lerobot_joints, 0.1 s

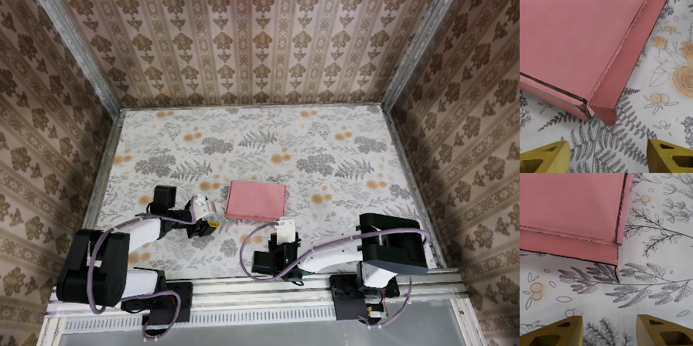R joints 82 94 39 -28 48 75, 162 -77 37, 75 -4 -66, 2 -100 7, 28. L joints -9 77 20 -1 48 50, 222 146 50, 23 -79 -57, -96 -29 1, 39. Camera -146 25 935, 52 -3 -86, -5 -100 1
{"right_j1.pos": 81.5, "right_j2.pos": 94.3, "right_j3.pos": 38.6, "right_j4.pos": -27.6, "right_j5.pos": 48.2, "right_j6.pos": 74.8, "right_grip.pos": 30, "left_j1.pos": -8.6, "left_j2.pos": 77.1, "left_j3.pos": 20.0, "left_j4.pos": -0.8, "left_j5.pos": 47.8, "left_j6.pos": 49.8, "left_grip.pos": 42}

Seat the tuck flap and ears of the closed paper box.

{"right_j1.pos": 83.6, "right_j2.pos": 99.9, "right_j3.pos": 43.0, "right_j4.pos": -33.1, "right_j5.pos": 56.4, "right_j6.pos": 88.4, "right_grip.pos": 30, "left_j1.pos": -8.6, "left_j2.pos": 77.1, "left_j3.pos": 20.0, "left_j4.pos": -0.8, "left_j5.pos": 47.8, "left_j6.pos": 49.8, "left_grip.pos": 43}
